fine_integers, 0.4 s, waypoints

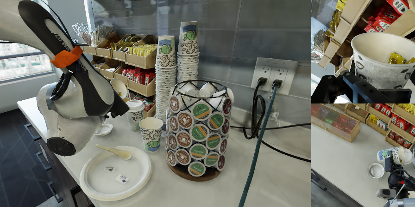R 626 -97 191, 98 19 2, 12 -57 -82, 78. Camera 52 -484 447, 85 31 -42, 33 -94 -2
62568,-9710,19093,-16538,6644,-15301,7812

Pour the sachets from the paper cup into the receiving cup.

59613,-16227,19278,-13072,9477,-14675,7852
